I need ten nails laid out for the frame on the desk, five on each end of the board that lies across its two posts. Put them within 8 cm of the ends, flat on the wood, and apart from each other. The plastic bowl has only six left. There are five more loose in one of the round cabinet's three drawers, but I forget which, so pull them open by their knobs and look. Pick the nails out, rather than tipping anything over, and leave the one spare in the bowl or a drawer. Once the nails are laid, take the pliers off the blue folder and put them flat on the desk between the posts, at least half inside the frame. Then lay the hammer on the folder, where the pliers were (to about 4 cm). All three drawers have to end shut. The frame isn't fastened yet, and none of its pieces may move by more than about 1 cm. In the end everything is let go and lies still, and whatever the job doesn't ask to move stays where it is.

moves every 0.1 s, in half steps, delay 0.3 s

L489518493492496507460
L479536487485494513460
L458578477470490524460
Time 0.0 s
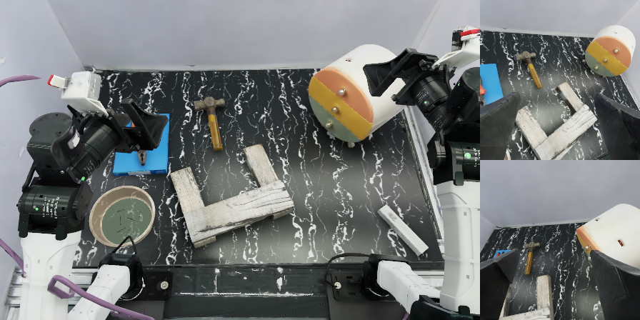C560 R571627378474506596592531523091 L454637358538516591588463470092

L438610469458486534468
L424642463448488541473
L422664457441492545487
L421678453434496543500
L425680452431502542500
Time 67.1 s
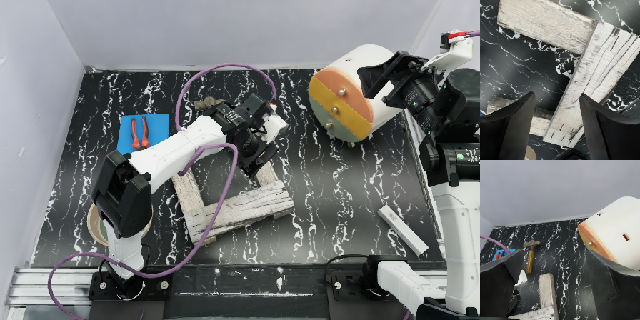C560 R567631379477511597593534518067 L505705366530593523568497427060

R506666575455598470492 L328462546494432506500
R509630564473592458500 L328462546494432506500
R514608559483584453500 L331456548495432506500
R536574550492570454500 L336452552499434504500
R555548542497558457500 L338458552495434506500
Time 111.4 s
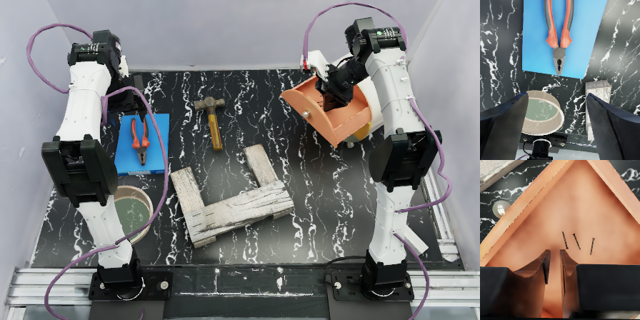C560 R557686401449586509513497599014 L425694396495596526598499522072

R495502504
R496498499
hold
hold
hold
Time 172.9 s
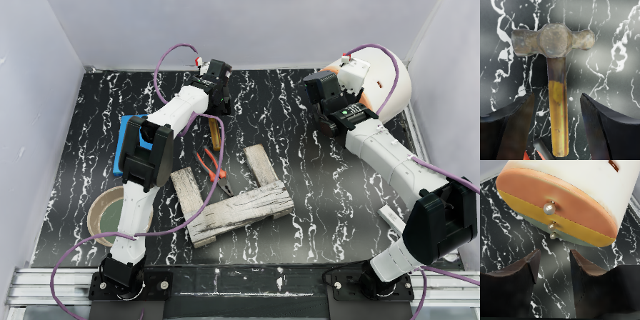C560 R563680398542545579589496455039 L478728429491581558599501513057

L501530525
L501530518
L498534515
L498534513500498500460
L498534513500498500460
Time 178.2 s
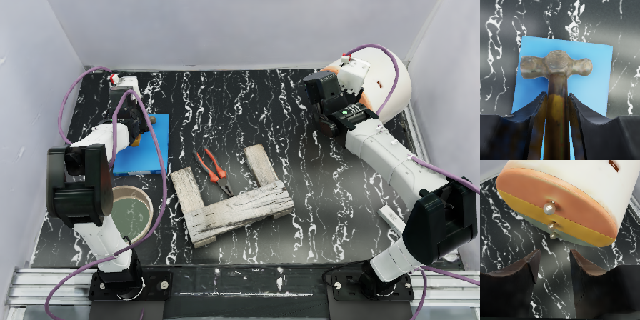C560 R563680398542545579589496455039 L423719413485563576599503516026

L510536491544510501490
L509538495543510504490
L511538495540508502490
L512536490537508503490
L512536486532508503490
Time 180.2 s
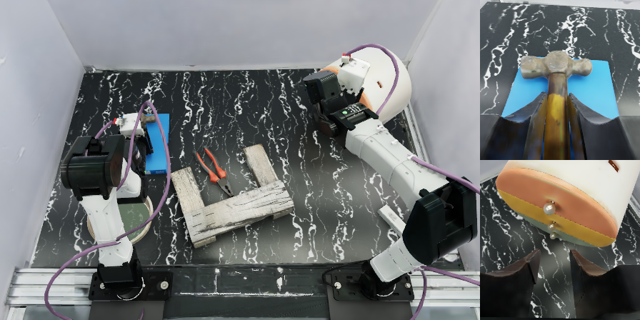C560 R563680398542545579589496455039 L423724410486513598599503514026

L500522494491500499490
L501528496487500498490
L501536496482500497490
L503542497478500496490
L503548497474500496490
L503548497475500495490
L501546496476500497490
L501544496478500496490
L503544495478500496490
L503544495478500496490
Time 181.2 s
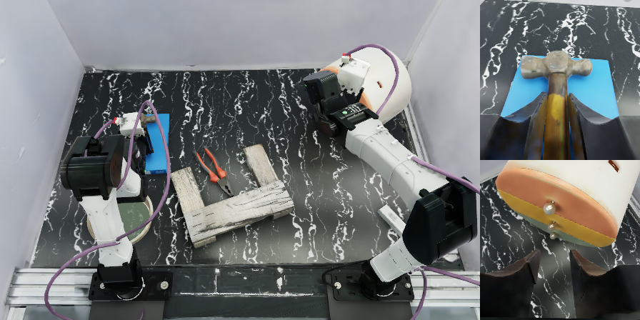C560 R563680398542545579589496455039 L423725410486514598599502514026

L503544495478500496490
L503544495478500496490
L503544495478500496490
L503544495478500496525
L503544495478500496525
L502544493478500496524
L501544491479500498500
L500544492479500500500
L500542492479500500500
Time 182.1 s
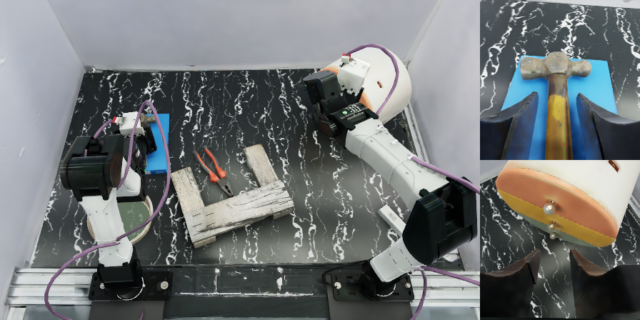C560 R563680398542545579589496455039 L423725411487515598599501513048

L500542492479500500500
L501524489475500499500
L501502489473500500500
L501470483460498498500
L500432479455498497500
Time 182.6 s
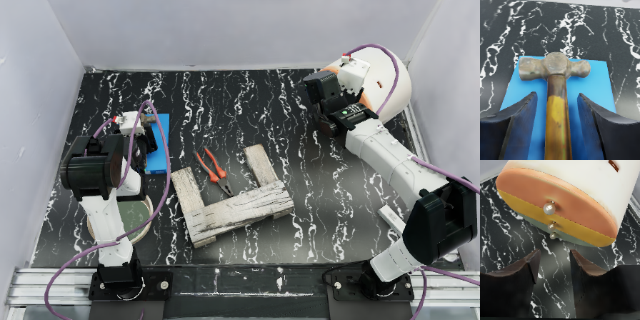C560 R563680398542545579589496455039 L423725411487515598599500513050

L499392471446498496500
L501384456434498495500
L502422437422498492500
L505462421412498493500
L504490417419498494500
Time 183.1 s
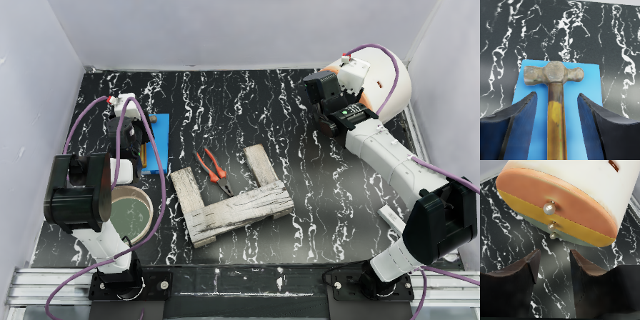C560 R563680398542545579589496455039 L424711411488531594599500512050

L503494420432498496500
L499504429453498498500
L500508444469498501500
L498504461482498501500
L497490476492498502500
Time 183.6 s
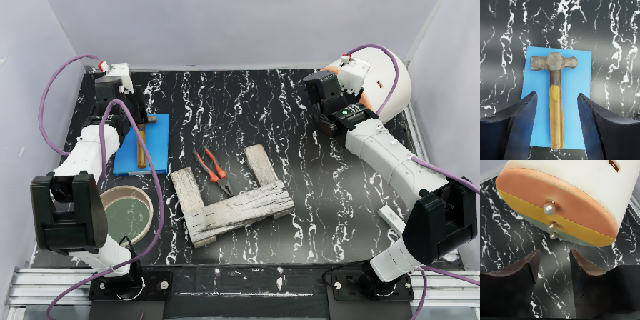C560 R563680398542545579589496455039 L425699407491560579599499512050

L494480487
L494476494
L494474495
L494474500506500505500
L494480500
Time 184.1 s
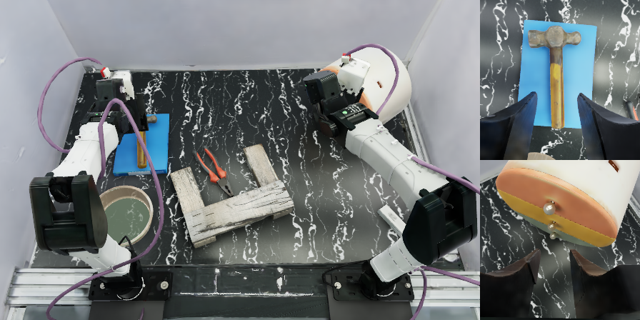C560 R563680398542545579589496455039 L425703401491570571599499513050

L496492501
hold
L498506501
L496506501
L496506501
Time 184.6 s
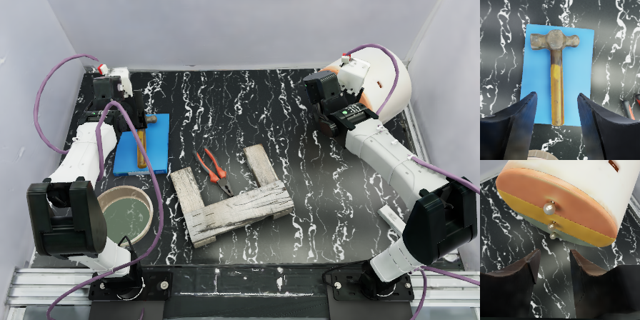C560 R563680398542545578589496455039 L425699401491568573599499513050

L498506501
L500506500
L500506500
L500506500
L500506500
L500506500
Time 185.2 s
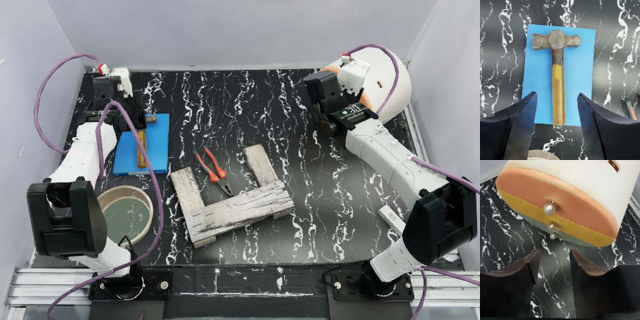C560 R563680398542545578589496455039 L425699401491568573599500512050

L500504500
L500504500
L500504500
L500504500
L500504500
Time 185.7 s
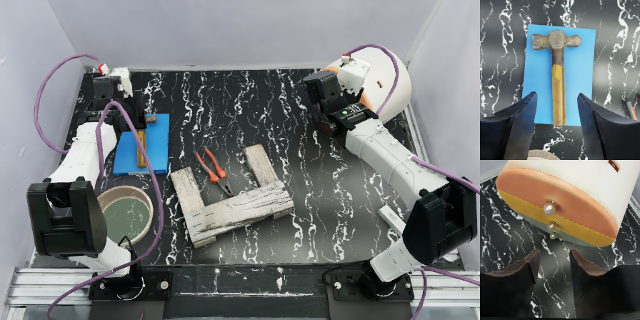C560 R563680398542545579589496455039 L425699401491568573599500512050

L502504501
L500504500
L500504500
hold
hold
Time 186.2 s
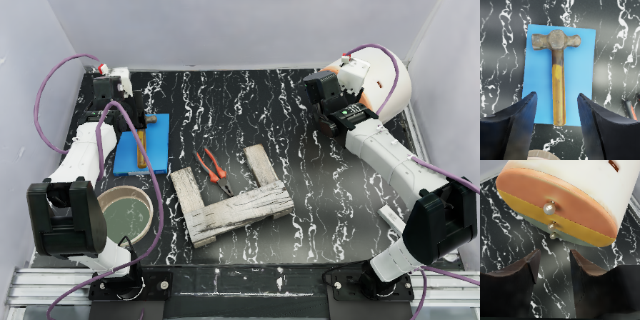C560 R563680398542545578589496455039 L425699401491568573599500512050

hold
hold
hold
hold
hold
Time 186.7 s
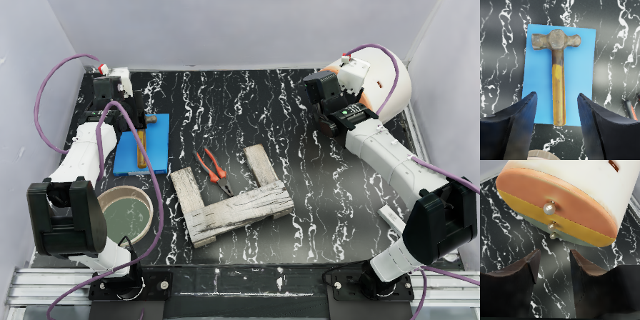C560 R563680398542545578589496455039 L425699401491568572599500512050

done
